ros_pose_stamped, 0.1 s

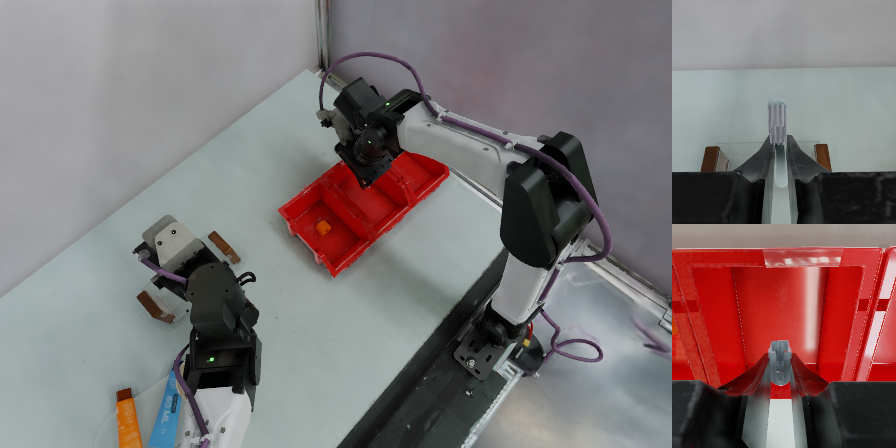R 393 -342 88, 32 -2 -95, -6 -100 0, 14. L 480 24 217, 99 1 -13, 1 -100 -1, 8. Camera 153 -18 764, 29 -28 -91, -72 -70 -1
right_pose: {position: {x: 0.3931, y: -0.3418, z: 0.0883}, orientation: {x: 0.986, y: -0.031, z: 0.164, w: 0.004}}
right_gripper: {position: 0.0145}
left_pose: {position: {x: 0.4804, y: 0.0244, z: 0.2168}, orientation: {x: -0.752, y: 0.001, z: -0.659, w: 0.008}}
left_gripper: {position: 0.0083}

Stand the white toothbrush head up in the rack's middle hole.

right_pose: {position: {x: 0.3982, y: -0.3420, z: 0.0567}, orientation: {x: 0.985, y: -0.026, z: 0.169, w: 0.005}}
right_gripper: {position: 0.0000}
left_pose: {position: {x: 0.5002, y: 0.0442, z: 0.2093}, orientation: {x: -0.754, y: -0.037, z: -0.654, w: 0.046}}
left_gripper: {position: 0.0000}
